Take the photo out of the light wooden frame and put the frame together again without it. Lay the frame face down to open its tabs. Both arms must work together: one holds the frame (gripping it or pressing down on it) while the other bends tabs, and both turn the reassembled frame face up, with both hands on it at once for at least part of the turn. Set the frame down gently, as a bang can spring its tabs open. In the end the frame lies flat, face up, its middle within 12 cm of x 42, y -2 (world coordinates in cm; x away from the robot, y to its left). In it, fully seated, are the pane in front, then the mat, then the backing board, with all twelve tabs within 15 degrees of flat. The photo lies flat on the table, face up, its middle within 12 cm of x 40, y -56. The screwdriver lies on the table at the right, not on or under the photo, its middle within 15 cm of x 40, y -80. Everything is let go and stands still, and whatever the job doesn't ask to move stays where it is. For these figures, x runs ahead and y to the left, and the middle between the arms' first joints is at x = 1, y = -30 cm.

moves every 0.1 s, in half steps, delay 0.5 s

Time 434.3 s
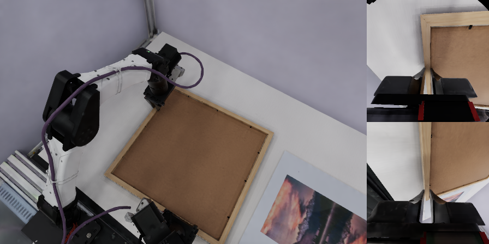C563 R503679261511593534548465580016 L475685358503598518584507447016

R502536499491502495500 L490548475483500508490
R502532499493500496500 L488548474483500508490
R502530499493500496500 L490548475483500508490
R502524499493500496500 L490548475483500508490
R503524497493500496500 L490548475483502508490
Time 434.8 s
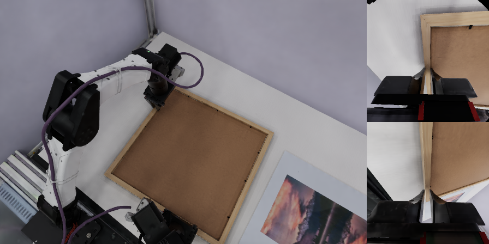C563 R503681261511594533549466580016 L475685358503598518584507447016

R503524497493500496500 L490548475483500508490
R503524497493500496500 L490548475483500508490
R503520497494500498500 L490548475483500508490
R502510501 L490548475483500508490
R500508500 L490548475483500508490
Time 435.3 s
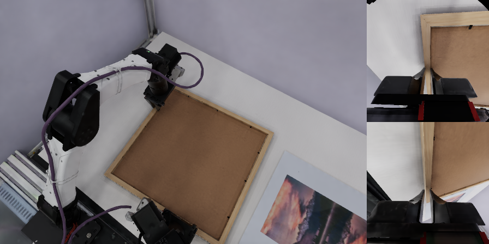C563 R503682261511594533549466580016 L475685358503598518584507447016

R500508500 L490548475483500508490
R502518492492500500500 L490548475483500508490
R508528488485500500500 L490548475483500508490
R515522506495502496500 L490548475483500508490
R522516527502502494500 L490548475483500508490
